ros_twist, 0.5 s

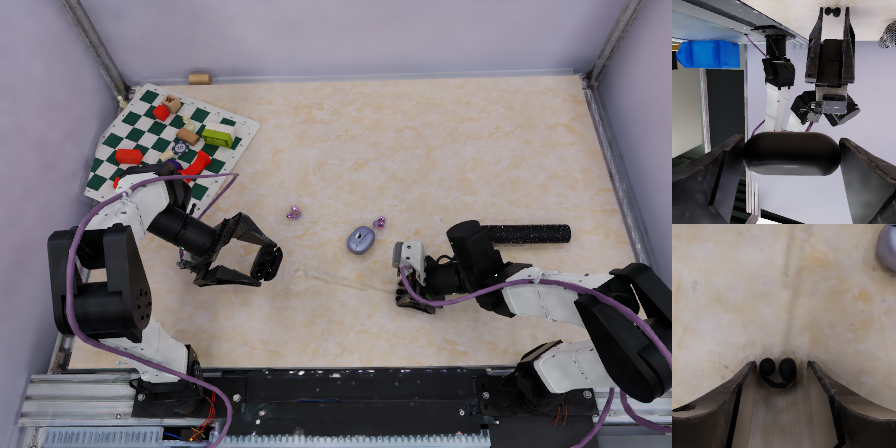R 190 -85 19, 12 83 -55, 99 -14 0, 37. L 199 172 153, -26 -77 -59, 95 -30 -3, 69. Camera -156 10 960, 47 3 -88, 0 -100 -4

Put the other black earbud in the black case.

right_twist: {linear: {x: 0.001, y: 0.000, z: 0.002}, angular: {x: 0.01, y: 0.01, z: 0.01}}
right_gripper: {position: 0.024}
left_twist: {linear: {x: 0.000, y: 0.000, z: 0.000}, angular: {x: 0.00, y: 0.00, z: 0.00}}
left_gripper: {position: 0.028}
